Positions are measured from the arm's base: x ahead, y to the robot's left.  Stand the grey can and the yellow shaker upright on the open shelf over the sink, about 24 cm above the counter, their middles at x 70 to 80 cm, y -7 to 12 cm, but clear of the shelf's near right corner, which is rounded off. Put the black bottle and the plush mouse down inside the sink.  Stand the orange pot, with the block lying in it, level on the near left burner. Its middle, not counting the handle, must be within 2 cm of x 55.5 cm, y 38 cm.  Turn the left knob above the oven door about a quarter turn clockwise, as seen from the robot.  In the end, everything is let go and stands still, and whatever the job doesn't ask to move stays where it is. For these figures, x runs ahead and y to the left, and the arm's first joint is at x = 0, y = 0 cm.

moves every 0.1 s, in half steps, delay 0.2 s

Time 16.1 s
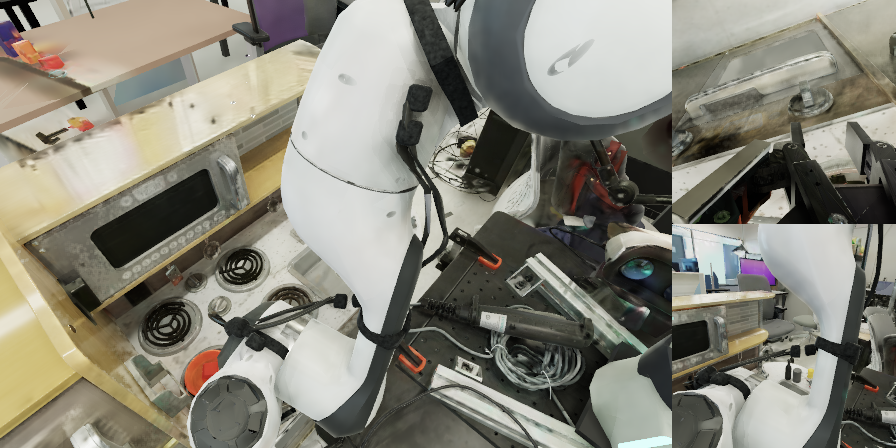C549 R466678288488598518412498452037e534523310

R481524488
R481522488
R483522488
R485522487
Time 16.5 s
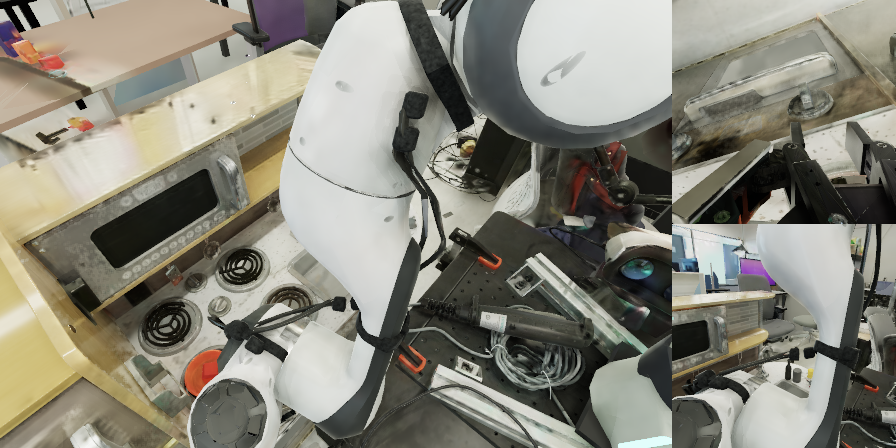C549 R466678288488598518412498453037e534524310

R490516491
R494510494
R496502499
hold
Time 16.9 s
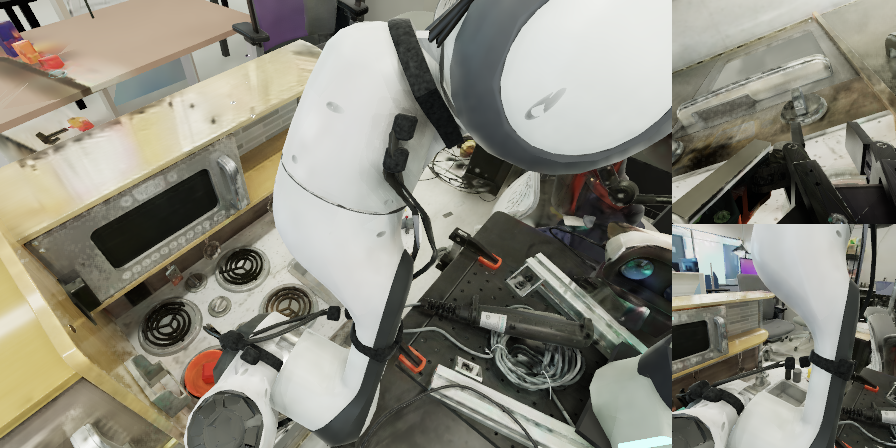C549 R464681286488597519411498454037e532527309

R499494502
R502494501
R504496499
R504496501
